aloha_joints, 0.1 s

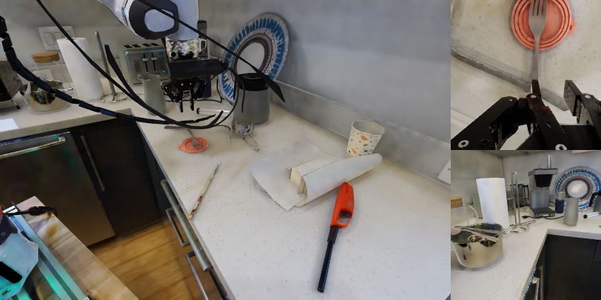R joints -7 1 -6 -121 12 126 -77, 555 -97 125, 9 14 -99, -84 55 0, 32. Camera 67 -597 405, 68 48 -55, 57 -82 0
[-0.122, 0.022, -0.110, -2.115, 0.207, 2.198, -1.351, 0.37]

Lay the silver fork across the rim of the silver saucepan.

[-0.135, 0.037, -0.121, -2.109, 0.220, 2.205, -1.376, 0.37]
